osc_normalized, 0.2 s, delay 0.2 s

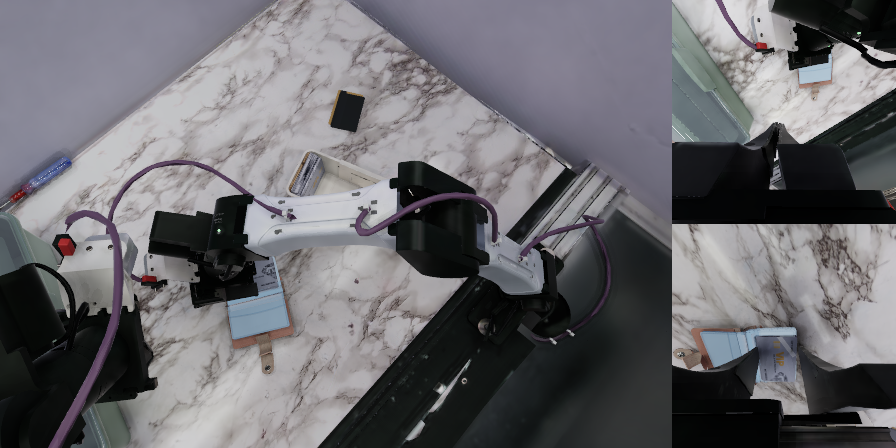R 372 22 21, 15 33 -93, 85 -52 -5, 58. L 320 152 243, 32 -26 -91, -64 -77 -1, 0. Camera 149 3 752, 21 -22 -95, -72 -69 0

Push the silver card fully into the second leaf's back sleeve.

[0.000, 0.000, 0.000, -0.003, 0.000, -0.004, -0.26, 0.000, 0.000, 0.000, 0.000, 0.000, 0.000, 0.99]
